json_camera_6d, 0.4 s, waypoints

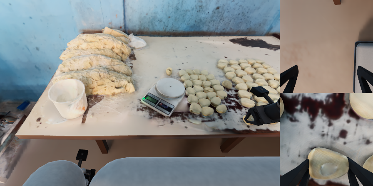R 476 111 585, -7 43 90, 98 -12 13, 53. L -283 390 654, -23 41 88, 97 17 17, 89. Base. Camera 515, 0 -70 -72
{"right": {"position": [0.476, 0.111, 0.585], "rotation": [-0.169, -0.892, 0.419, 0.983, -0.124, 0.133], "gripper": 0.053}, "left": {"position": [-0.283, 0.390, 0.654], "rotation": [0.086, -0.896, 0.436, 0.970, 0.174, 0.167], "gripper": 0.089}, "base": [0.000, 0.000, 0.000]}

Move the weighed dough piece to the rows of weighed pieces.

{"right": {"position": [0.476, 0.111, 0.586], "rotation": [-0.171, -0.892, 0.419, 0.983, -0.127, 0.132], "gripper": 0.052}, "left": {"position": [-0.283, 0.391, 0.654], "rotation": [0.086, -0.896, 0.436, 0.970, 0.175, 0.167], "gripper": 0.089}, "base": [0.000, 0.000, 0.000]}
